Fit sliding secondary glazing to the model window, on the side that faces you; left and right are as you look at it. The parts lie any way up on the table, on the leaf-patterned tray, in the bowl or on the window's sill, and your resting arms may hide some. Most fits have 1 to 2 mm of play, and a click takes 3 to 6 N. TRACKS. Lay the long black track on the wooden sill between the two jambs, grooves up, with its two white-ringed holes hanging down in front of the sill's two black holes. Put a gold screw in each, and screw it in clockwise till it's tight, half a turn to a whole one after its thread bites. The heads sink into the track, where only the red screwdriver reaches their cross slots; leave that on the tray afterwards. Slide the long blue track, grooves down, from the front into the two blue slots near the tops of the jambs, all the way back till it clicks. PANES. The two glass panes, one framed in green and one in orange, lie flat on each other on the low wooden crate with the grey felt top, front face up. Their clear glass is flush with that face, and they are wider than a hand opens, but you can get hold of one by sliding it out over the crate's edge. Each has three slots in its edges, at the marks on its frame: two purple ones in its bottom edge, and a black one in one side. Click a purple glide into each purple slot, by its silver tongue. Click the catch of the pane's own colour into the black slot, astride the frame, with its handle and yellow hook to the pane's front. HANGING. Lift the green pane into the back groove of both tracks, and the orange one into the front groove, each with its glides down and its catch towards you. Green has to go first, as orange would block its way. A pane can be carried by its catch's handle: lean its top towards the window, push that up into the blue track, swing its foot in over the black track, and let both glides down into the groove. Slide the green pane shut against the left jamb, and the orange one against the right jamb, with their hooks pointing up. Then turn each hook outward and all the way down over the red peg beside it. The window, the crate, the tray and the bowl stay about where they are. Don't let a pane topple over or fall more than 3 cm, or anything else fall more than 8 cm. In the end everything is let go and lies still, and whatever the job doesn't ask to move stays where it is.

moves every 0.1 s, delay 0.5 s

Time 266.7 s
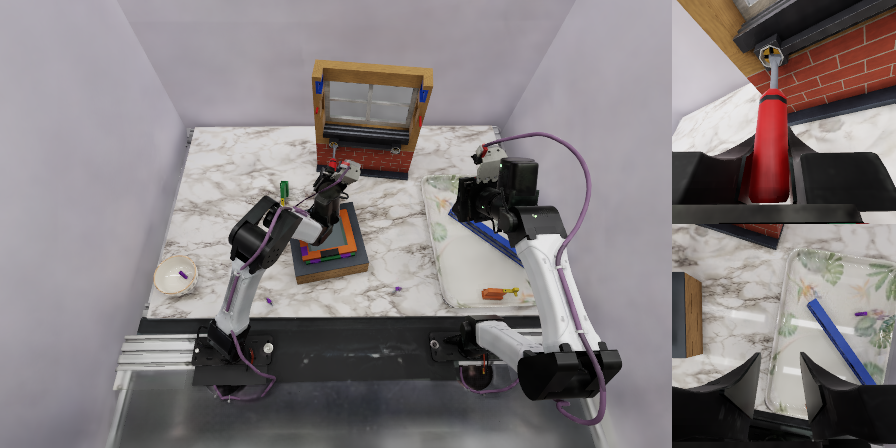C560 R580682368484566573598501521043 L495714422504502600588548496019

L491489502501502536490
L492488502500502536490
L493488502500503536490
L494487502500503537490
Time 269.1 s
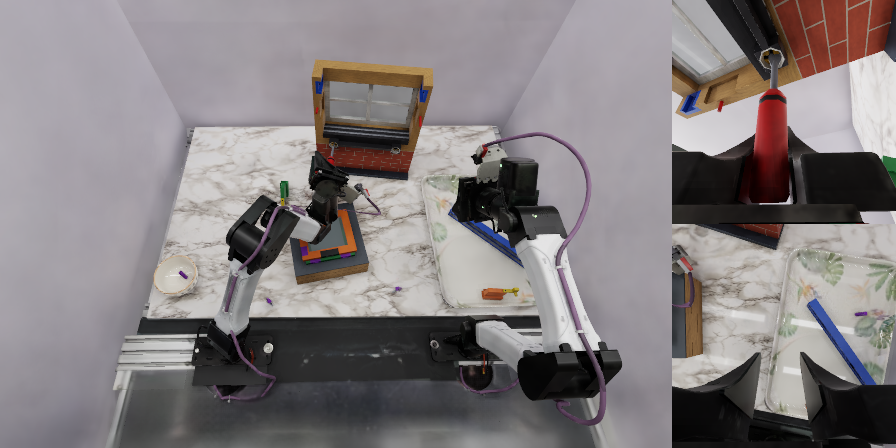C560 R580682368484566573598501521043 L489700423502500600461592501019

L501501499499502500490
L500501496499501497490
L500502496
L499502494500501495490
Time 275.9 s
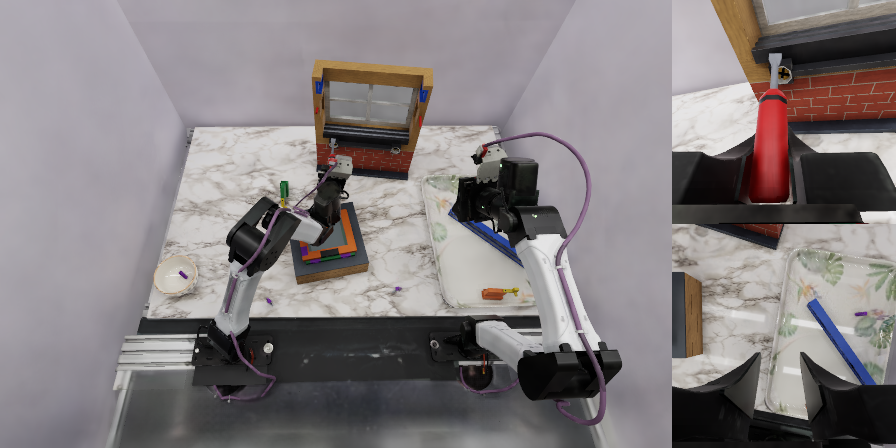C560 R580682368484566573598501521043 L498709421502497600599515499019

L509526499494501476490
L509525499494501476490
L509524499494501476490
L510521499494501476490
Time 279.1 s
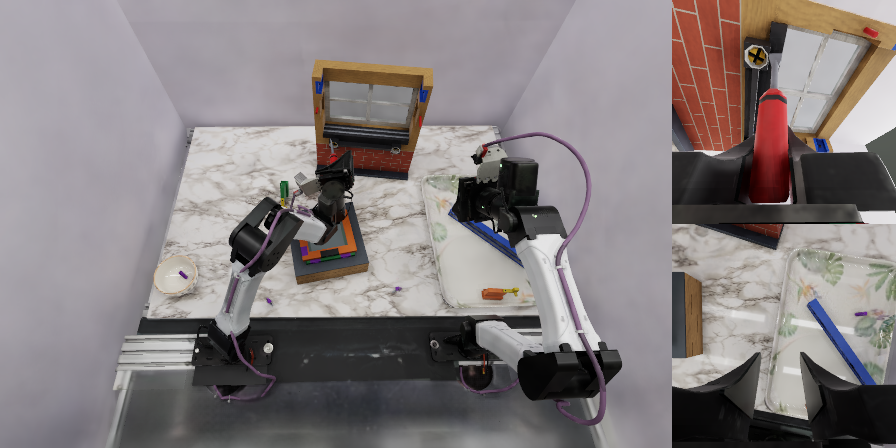C560 R580682368484566573598501521043 L510697421501496600477403496019

L502514494496501501490
L502510492497501499490
L499507490498501498490
L497504489498500497490
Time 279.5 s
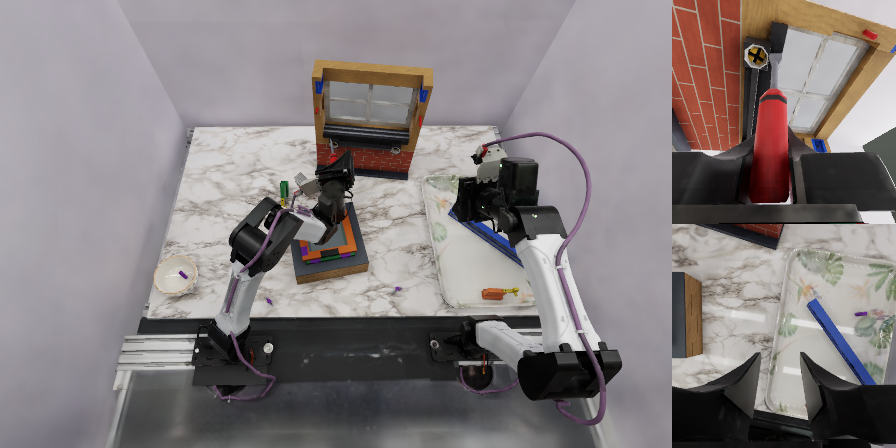C560 R580682368484566573598501521043 L510696421501496600475403496019

L497501487500500496490
L496490480502500495490
L494480473504499494490
L493476472505499501490
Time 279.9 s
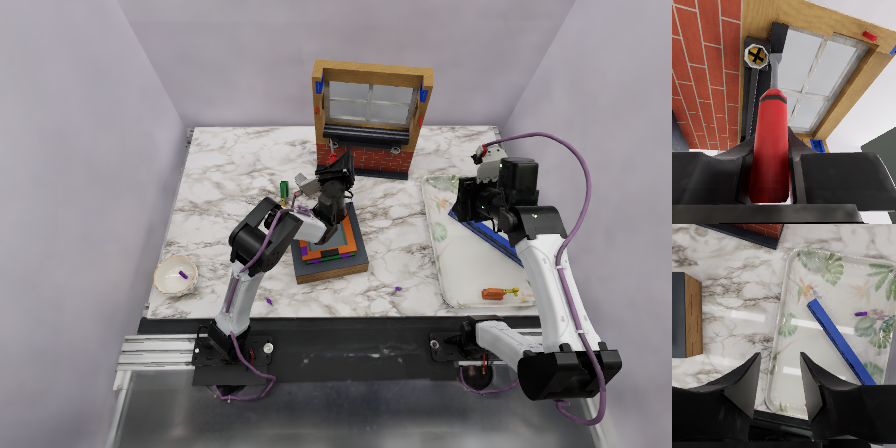C560 R580682368484566573598501521043 L509696421501496600473404496019

L492472476506499508490
L490474486506498516490
L488479493506498523490
L491484497504498527490
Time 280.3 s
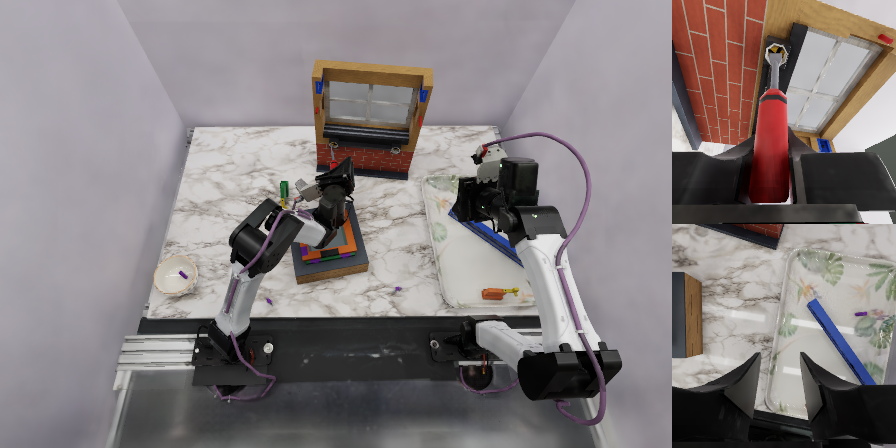C560 R580682368484566573598501521043 L510701417502501600473404502019

L492490497503499530490
L492493498502499532490
L492493499502499533490
L491493500502499533490
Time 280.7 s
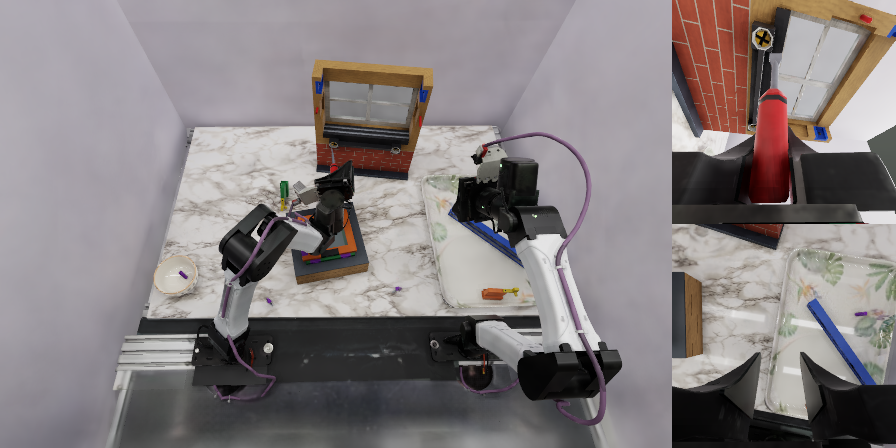C560 R580682368484566573598501521043 L510696411504500600480402500019

L491493500502499533490
L491492501503500533490
L492491502504500532490
L492491502504501532490
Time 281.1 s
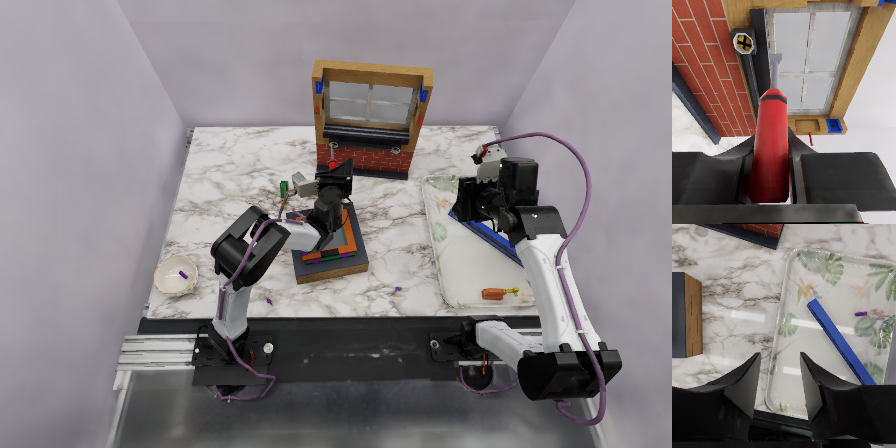C560 R580682368484566573598501521043 L510693411505499600504400499019

L491490503505501532490
L491489503505501531490
L490488504506501530490
L491489504506501530490
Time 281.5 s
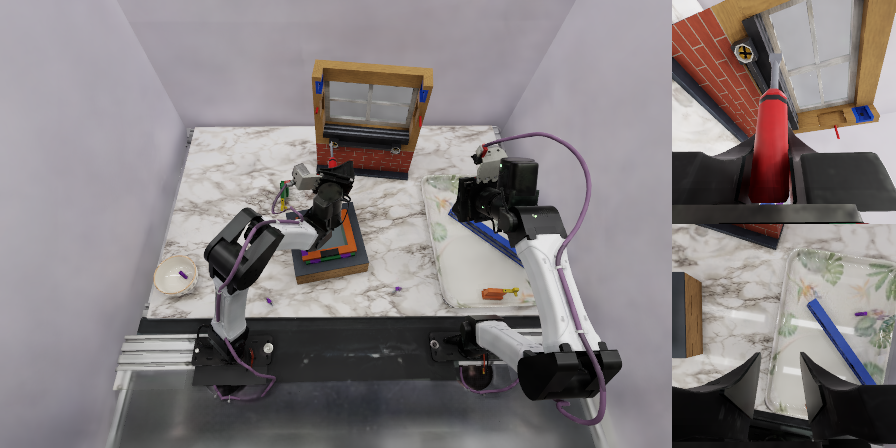C560 R580682368484566573598501521043 L509694410506503600534406501019

L490490504507501530490
L490492505507501530490
L489492505507501530490
L488495505507501530490
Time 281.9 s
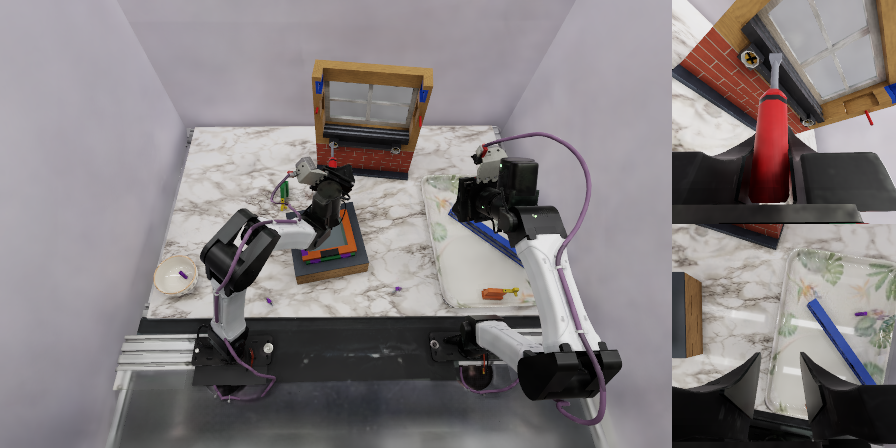C560 R580682368484566573598501521043 L508697410508506600560420500019

L488497505507502530490
L488499505507502530490
L488503505507502531490
L487508505506501531490
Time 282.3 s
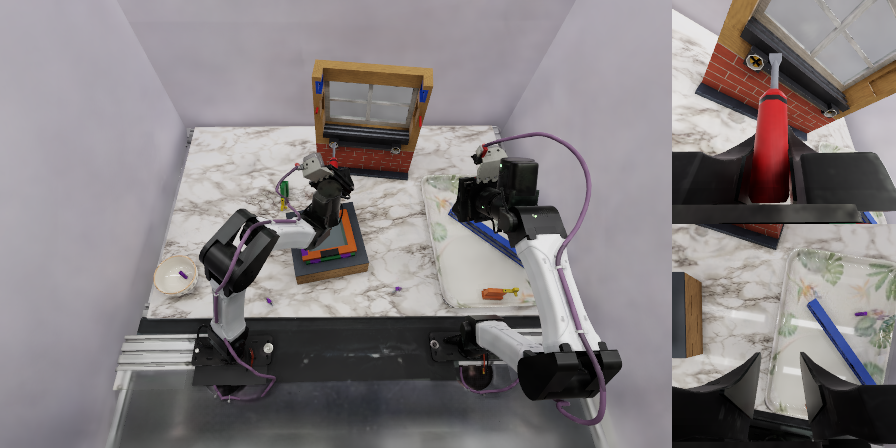C560 R580682368484566573598501521043 L506699410509508599580440497019

L487513504506501531490
L487520506505501526490
L487525506504501520490
L488525506504500514490
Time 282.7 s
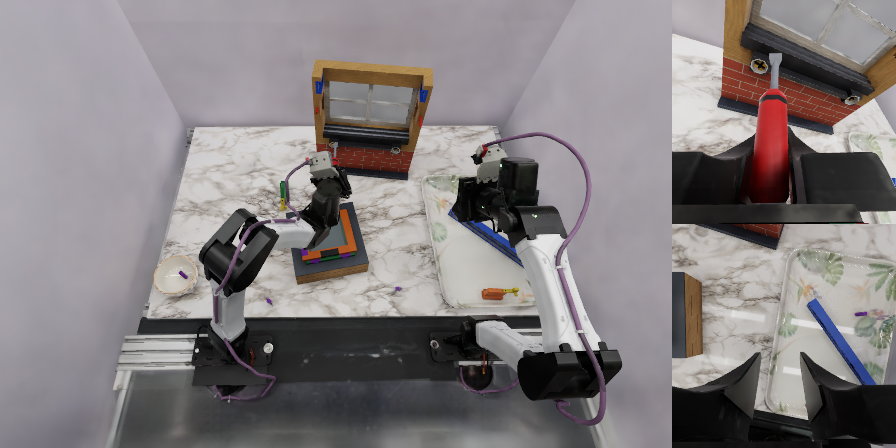C560 R580682368484566573598501521043 L505701410511508599593464493019

L489517504504499509490
L491512504505499505490
L492508504505499502490
L492509504505499501490
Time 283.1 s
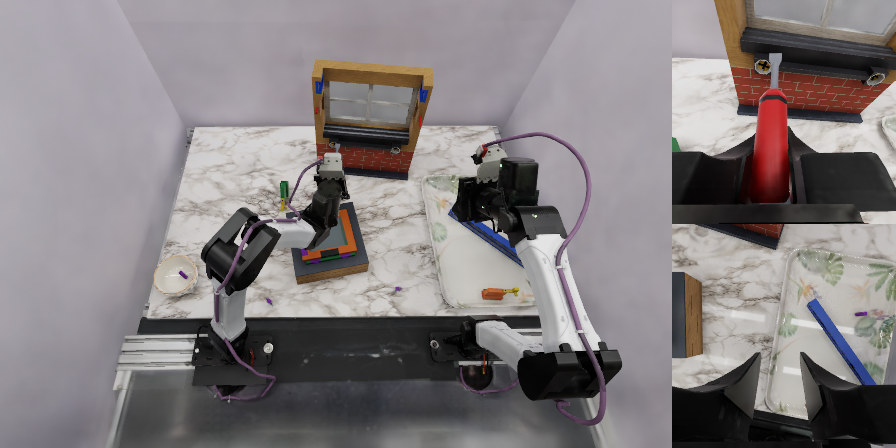C560 R580682368484566573598501521043 L503704410512509599599489489019

L491512504504499501490
L491512503504499501490
L491512503504499501490
L492510503504499501490
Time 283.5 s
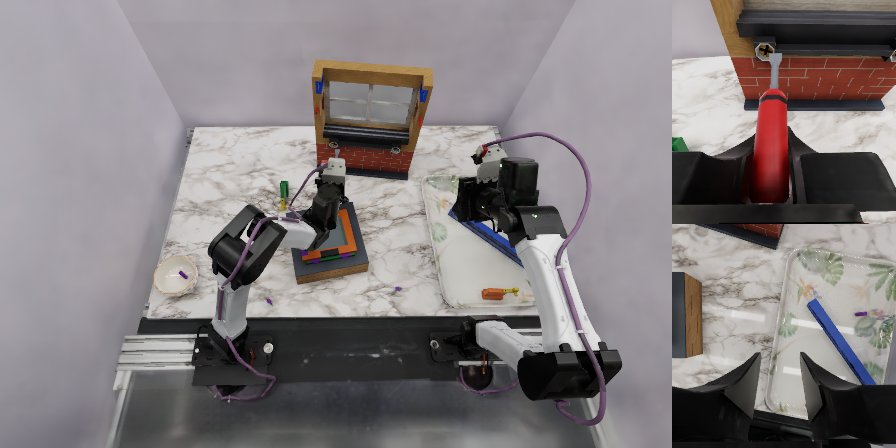C560 R580682368484566573598501521043 L501710411512510599599498489019

L493507502504499500490
L493504502504499500490
L493502501504499500490
L493502501504499500490
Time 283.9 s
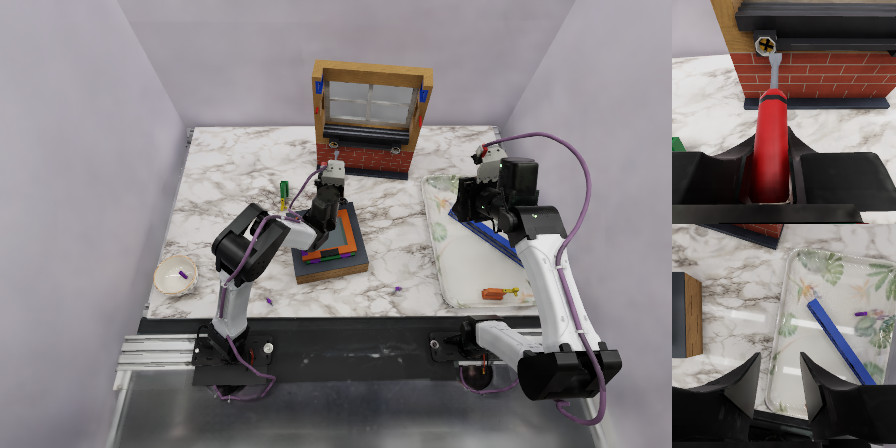C560 R580682368484566573598501521043 L501712412512510599599499488019

L492502501504498501490
L492503501504498501490
L493502501503498501490
L496498502503499500490
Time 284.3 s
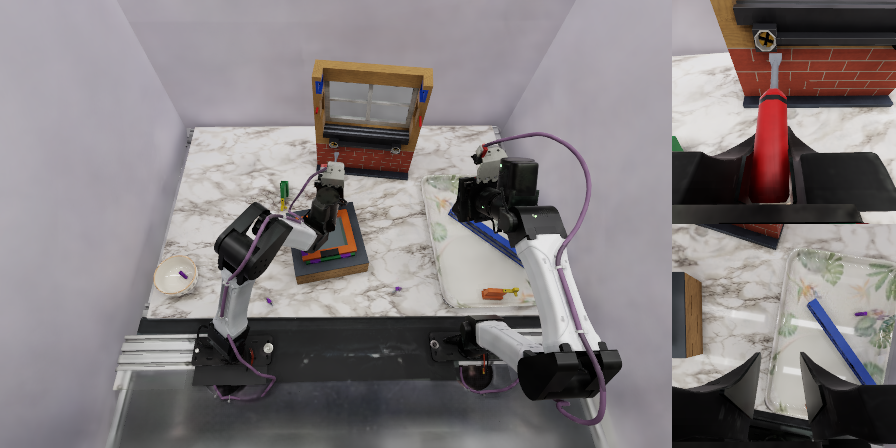C560 R580682368484566573598501521043 L501714412512510599599499488019

L498494502503499499490
L500492501503500498490
L500496501
L500499500
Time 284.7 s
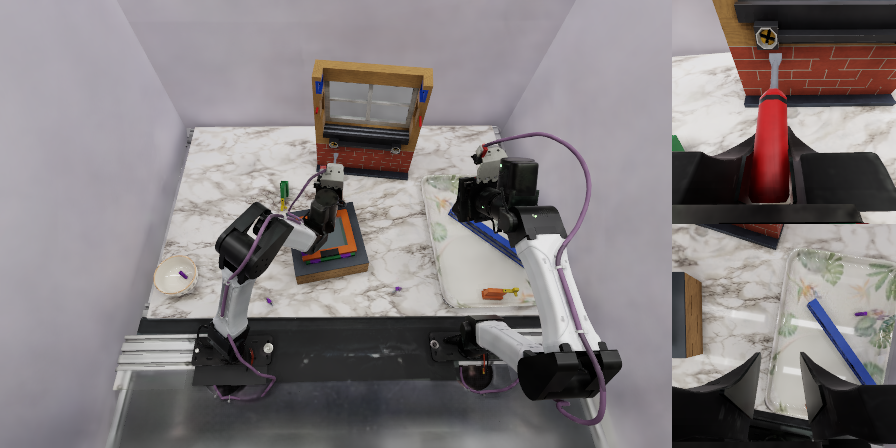C560 R580682368484566573598501521043 L500716412512509599599500488019

hold
hold
L500502499
hold
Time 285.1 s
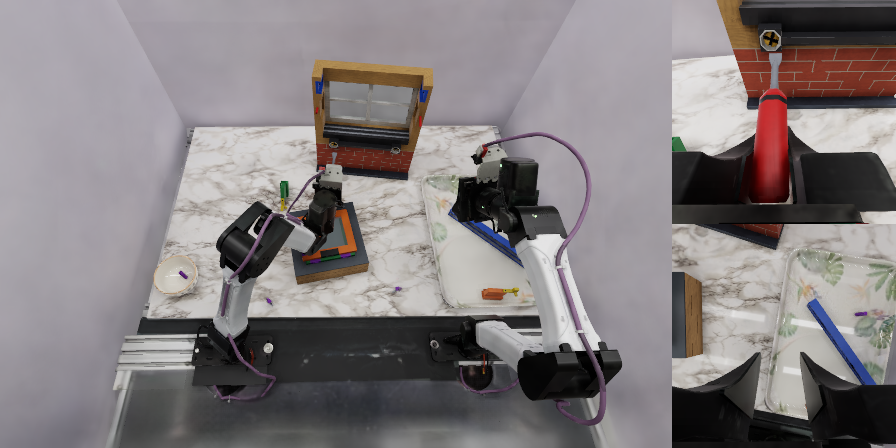C560 R580682368484566573598501521043 L499715413512506599599500488019

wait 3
L503501501498499493490
L506500502498499486490
L508500503497499480490
L510498504497499476490
L511498505497499474490
L512497507497499473490
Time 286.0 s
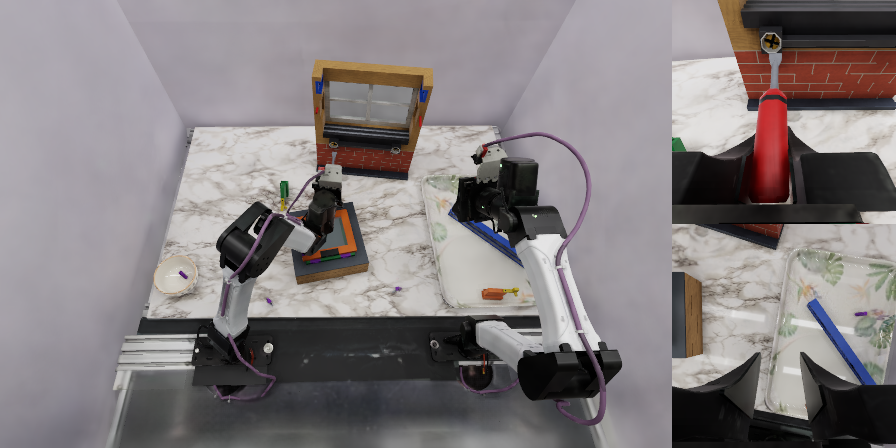C560 R580682368484566573598501521043 L499714413511506599599499489019

L512494508497498472490
L513491509497498472490
L513488509498498471490
L513488509498499471490
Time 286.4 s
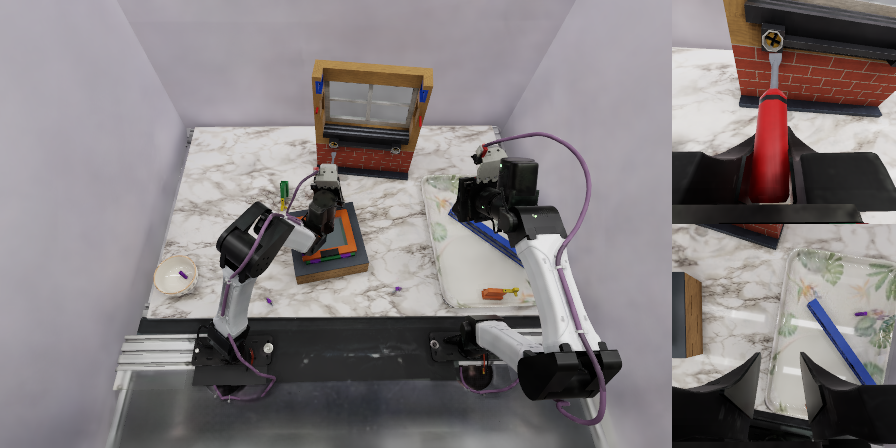C560 R580682368484566573598500521043 L500715412511506599598484490019

L512489509497499472490
L511489509497499472490
L511488509497499472490
L512488509498499472490
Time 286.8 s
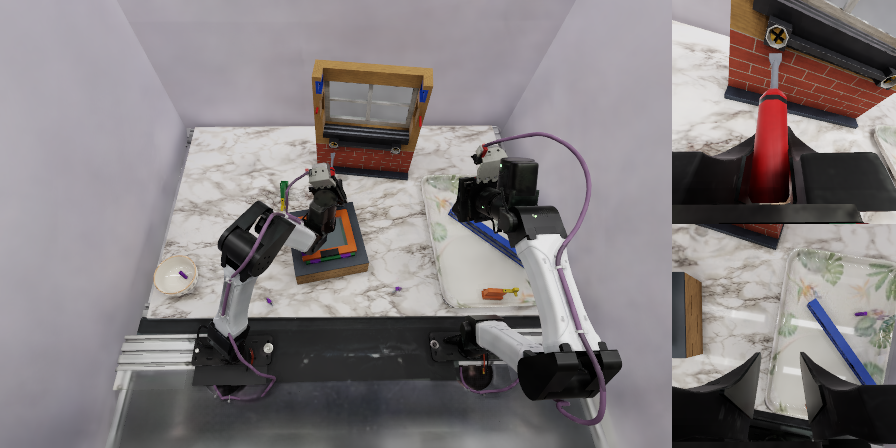C560 R580682368484566573598500521043 L502715413511507599592462493019

L512488508498499472490
L511488509498499472490
L510487509498499473490
L509485509498499473490
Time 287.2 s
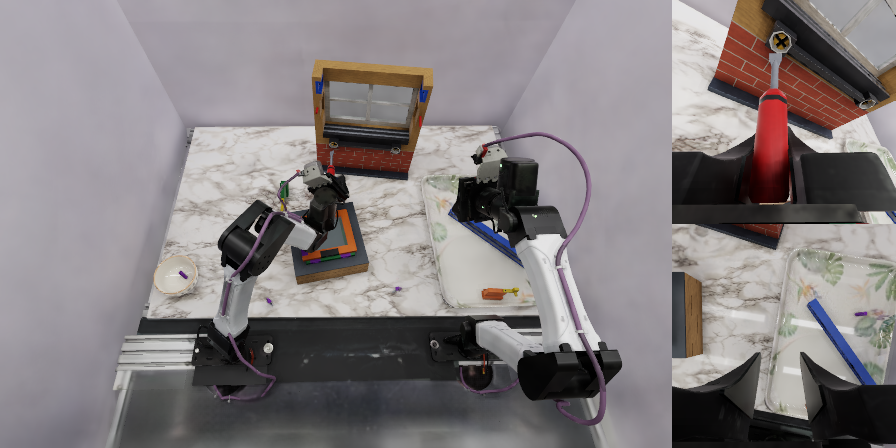C560 R580682368484566573598500521043 L504713414510507599580441496019

L509485509498499473490
L508485509497500473490
L508485509497500473490
L508486509497500473490
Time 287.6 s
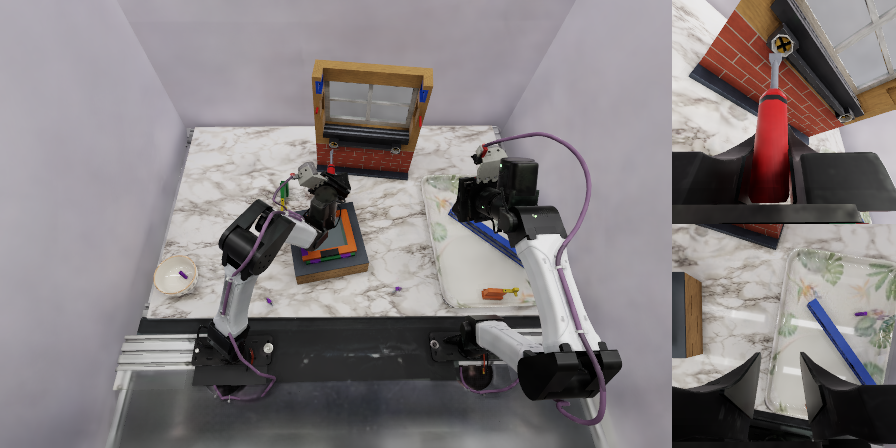C560 R580682368484566573598500521043 L506712415510507599564423499019

L507485509498499473490
L507485509498499473490
L506485509498499473490
L505486509498499474490
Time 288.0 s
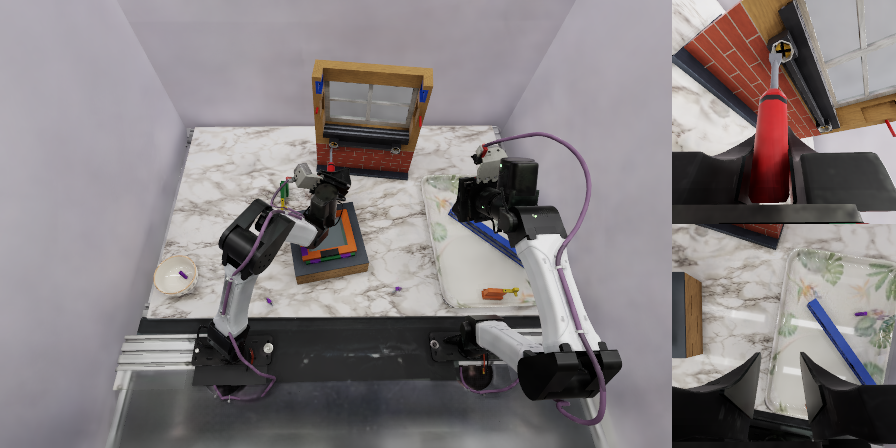C560 R580682368484566573598501521043 L507709417510507599545411502019

L505488508498500480490
L504490507499500487490
L505492505500501492490
L505493505500501495490
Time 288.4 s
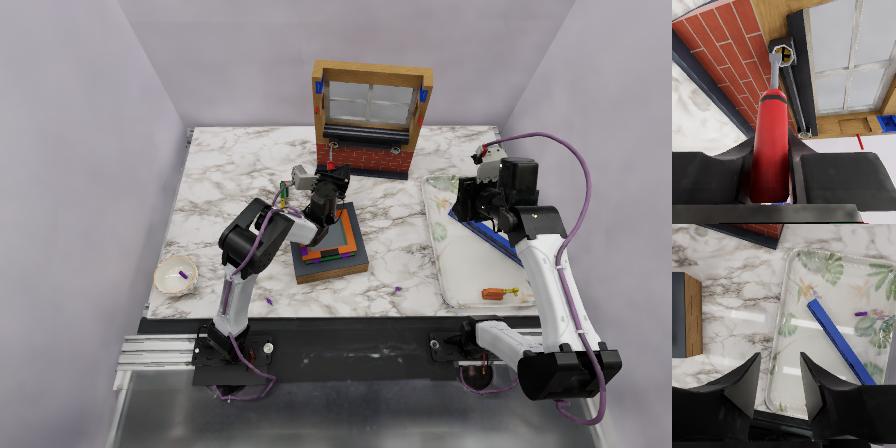C560 R580682368484566573598501521043 L508707418510507599523403505019

L505493505500501497490
L504493505
L503494504
L502497502
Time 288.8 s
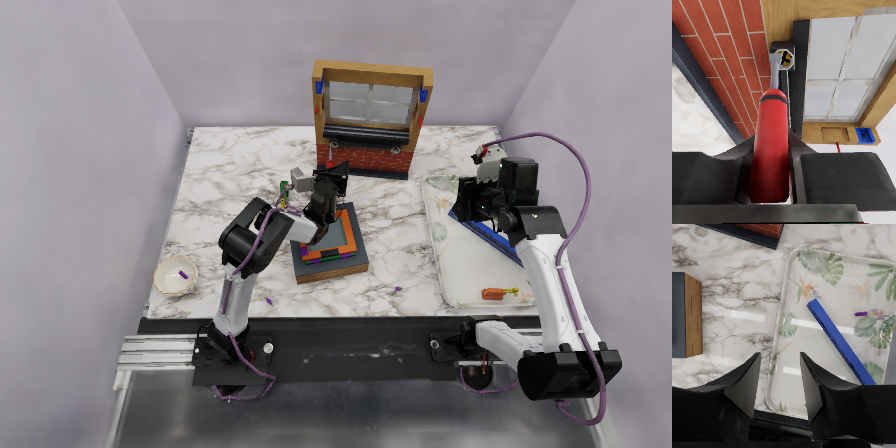C560 R580682368484566573598500521043 L508705419510508599506400507019

hold
hold
hold
hold
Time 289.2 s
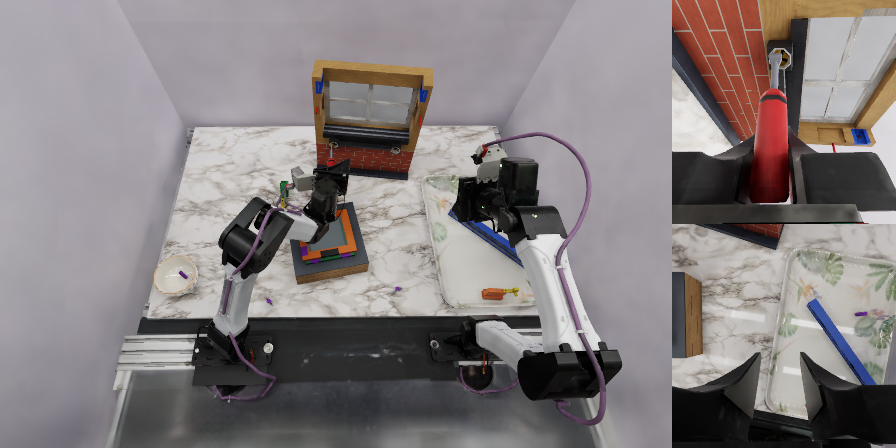C560 R580682368484566573598500521043 L509704420511507599504400507019

L503500500
L505500499
L506500500
L507501499
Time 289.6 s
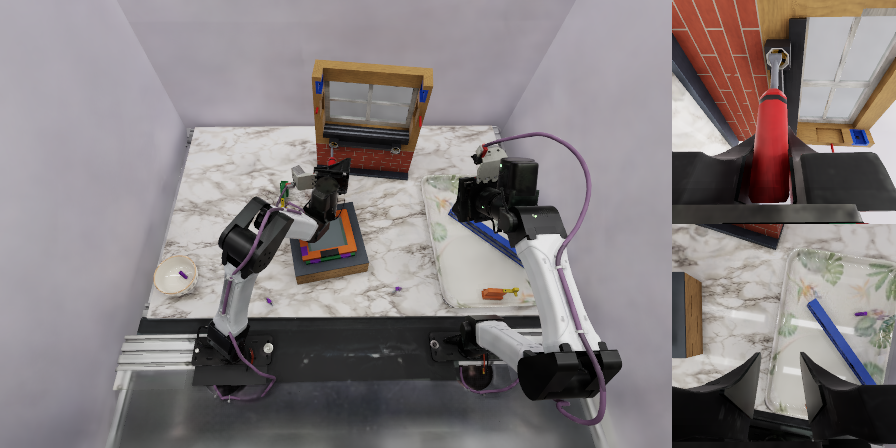C560 R580682368484566573598500521043 L509703420511507599503400507019

L506501499
L505501499
L505501498
L506501498
L506501498
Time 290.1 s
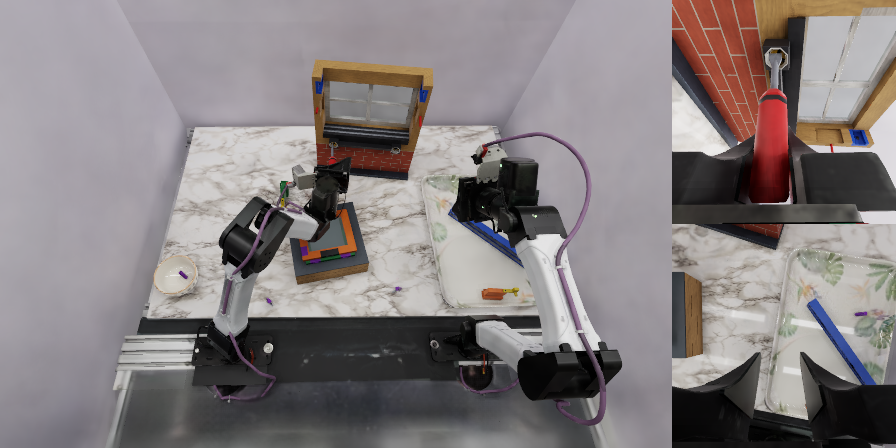C560 R580682368484566573598500521043 L509703421511507599503400507019

L504501499
L502501500
L502501500
L502501499
L502501499
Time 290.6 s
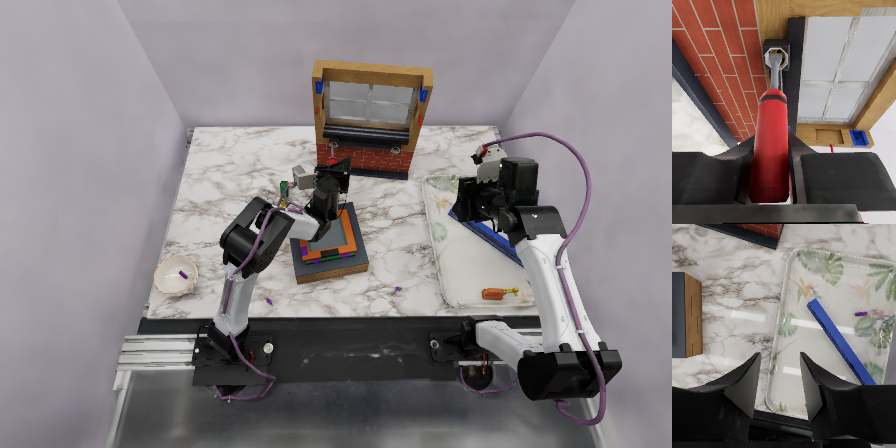C560 R580682368484566573598500521043 L509703421510507599503400507019

L502501499
L502501500
L502501500
L503500500
L504500499
L503500499
L503500499
L502499500
L502499500
hold
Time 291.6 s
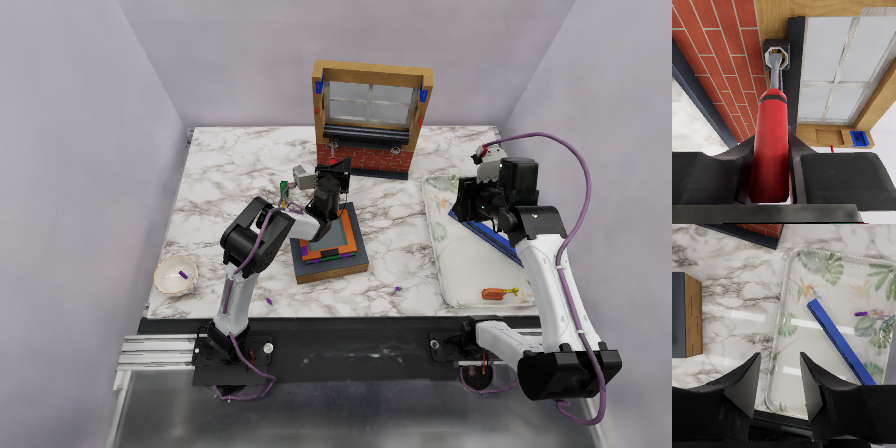C560 R580682368484566573598500521043 L510703421510507599503400507019

L502499500
hold
L502499500
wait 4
L502499500
L502499500
L502499500
L502499500
L502498500
L502499500
L502499500
L502498500
L502499500
L502499500
L502499500
L502499500
L502498500
L502499500
L503498500
L503497499
L503497499
L503497499
L502497500
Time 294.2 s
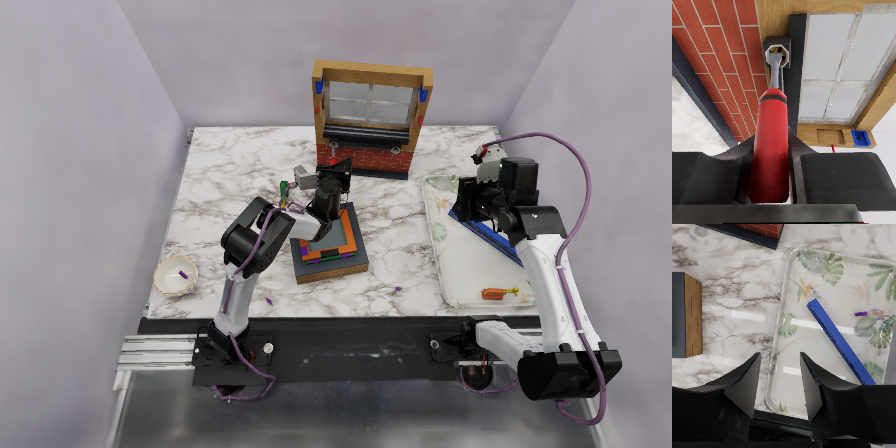C560 R580682368484566573598500521043 L510703421510508599503400507019

L500497500
L500497500
L500497500
L500497500
L500497500
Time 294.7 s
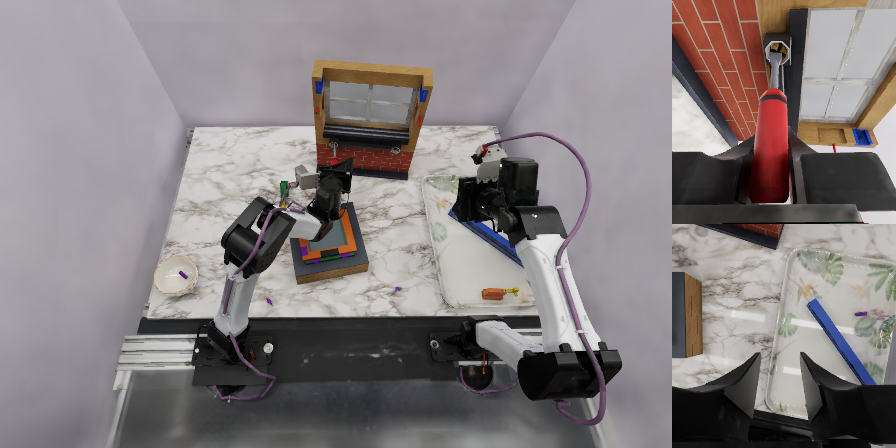C560 R580682368484566573598500521043 L511704421511508599504400508019

L500497500
L500497500
L500497500
L500497500
L500497500
L500497500
L500497500
L500497500
L500497500
L500497500
L500497500
L500497500
L500498500
L500498500
L500498500
hold
L498501500
L498502499
L498502500
L498502499
L498502500
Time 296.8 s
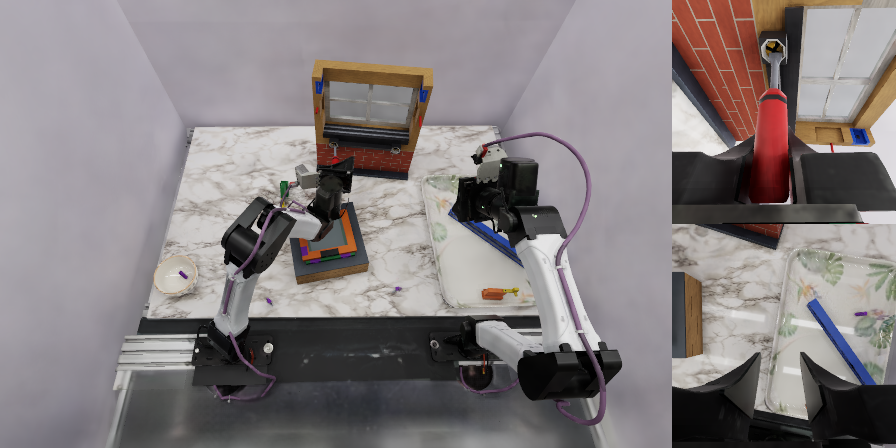C560 R580682368484566573598500521043 L511702421511507599503400507019

L498505499501500508490
L499508499502501516490
L498511499503501523490
L498513500503501527490
L497514500503501529490
L497515500504502530490
L496515500504502530490
L496515500504503530490
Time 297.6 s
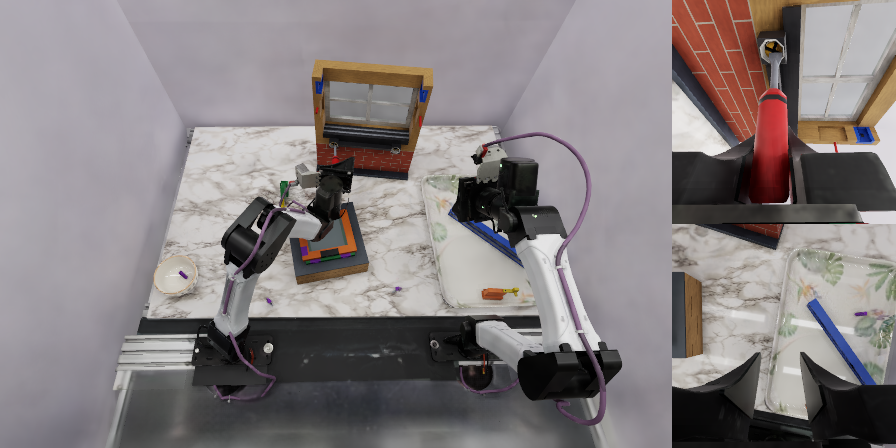C560 R580682368484566573598500521043 L511703421511507599509401506019

L497514500504503530490
L497514500504503530490
L501509500502503516490
L503504500501502501490
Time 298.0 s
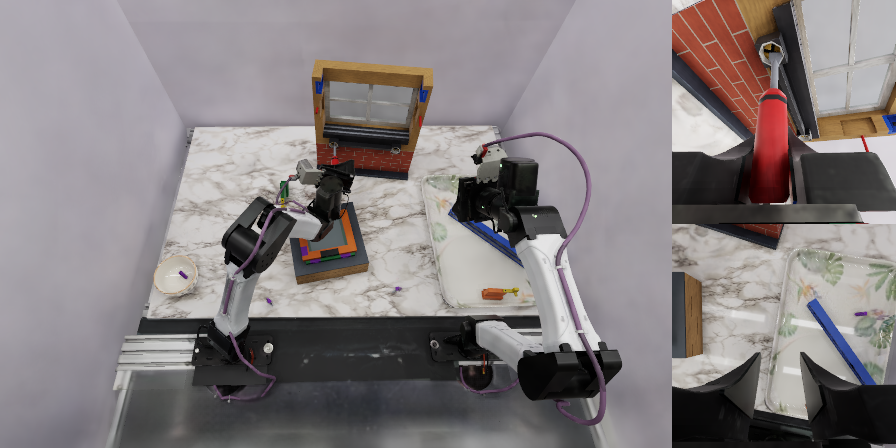C560 R580682368484566573598500521043 L511706421510507599533406504019

L506499500499502489490
L507496500498502481490
L508494502498501477490
L508493504498501474490
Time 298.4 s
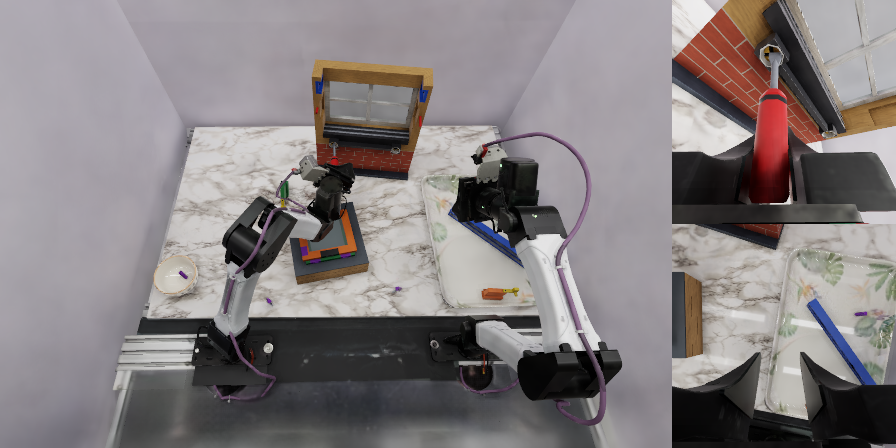C560 R580682368484566573598500521043 L509709421509507599556417501019

L506498505499501488490
L504503505500502501490
L502507505501502513490
L500509504502503521490
